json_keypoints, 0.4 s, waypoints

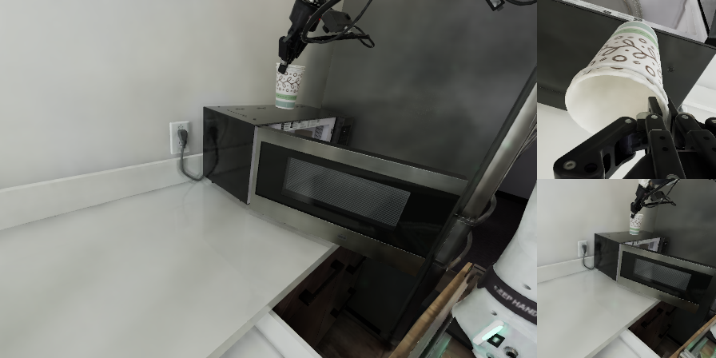R 636 128 460, 45 -2 -89, -36 91 -20, 9. Camera 61 602 449, 70 -58 -42, -59 -80 12
{"arm": {"points": [582.3, 129.6, 567.0, 641.1, 114.4, 462.5, 630.6, 140.7, 456.7]}}

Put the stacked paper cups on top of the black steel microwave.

{"arm": {"points": [654.2, 50.7, 539.6, 715.8, 44.0, 435.8, 702.2, 69.2, 430.2]}}
